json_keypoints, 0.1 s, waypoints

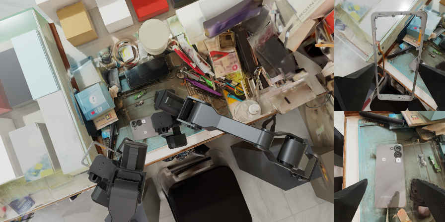R 309 74 55, 6 51 -86, 99 -15 -2, 86. L 240 251 215, 33 29 -90, 63 -78 -3, 71. Camera 265 73 1220, 6 -3 -100, -37 -93 0
{"right": {"points": [302.4, 12.4, 157.4, 256.9, 81.7, 55.8, 361.6, 66.3, 53.6]}, "left": {"points": [201.1, 215.4, 322.9, 268.5, 215.5, 213.7, 211.7, 286.0, 216.3]}}

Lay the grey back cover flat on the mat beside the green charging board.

{"right": {"points": [300.5, 16.5, 155.6, 254.2, 85.1, 53.8, 359.3, 71.3, 52.0]}, "left": {"points": [201.3, 215.9, 323.0, 265.9, 219.3, 213.7, 213.7, 283.9, 216.5]}}
